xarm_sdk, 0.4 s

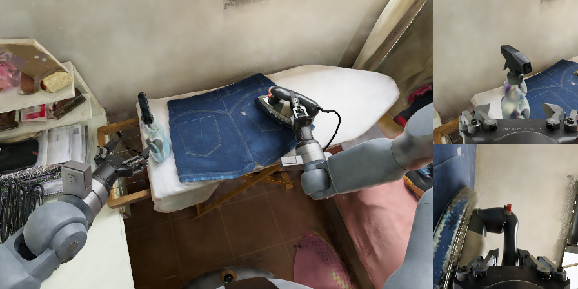R 617 -287 108, 100 -3 -3, 3 11 99, 28. L 478 198 217, 77 -35 -53, -42 -91 0, 82. Camera 124 44 891, 42 -7 -90, -17 -99 0
right.set_servo_cartesian([616.9, -287.5, 107.5, 91.7, 6.3, 88.2])
right.set_gripper_position(233)
left.set_servo_cartesian([477.7, 198.4, 217.3, 179.6, -57.9, -24.2])
left.set_gripper_position(674)

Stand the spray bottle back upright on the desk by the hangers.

right.set_servo_cartesian([624.8, -313.8, 121.7, 89.2, 6.0, 86.8])
right.set_gripper_position(0)
left.set_servo_cartesian([477.3, 197.2, 218.5, 179.7, -57.9, -24.5])
left.set_gripper_position(673)
